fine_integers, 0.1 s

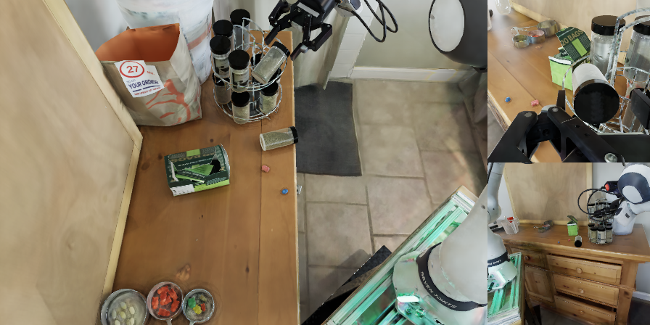R 564 -47 194, -13 93 -35, 99 13 -2, 69. Camera 163 399 794, 35 -30 -89, -65 -76 0
56403,-4697,19447,-13570,-15238,-9210,6861

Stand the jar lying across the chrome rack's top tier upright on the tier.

55977,-4014,18946,-13434,-15543,-9222,6807
